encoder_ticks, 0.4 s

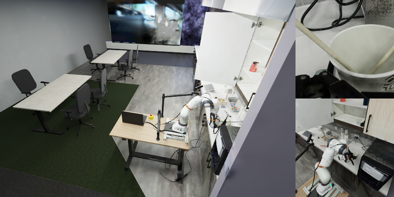R joints -13 29 17 -134 -151 122 -11, 641 -37 129, 88 -35 -32, -40 -91 -10, 81. Camera -116 -1711 1646, -20 82 -54, 97 24 0
1898,2375,2238,528,335,3432,1917,81

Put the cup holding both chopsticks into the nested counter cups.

1928,2166,2290,469,401,3586,1850,81
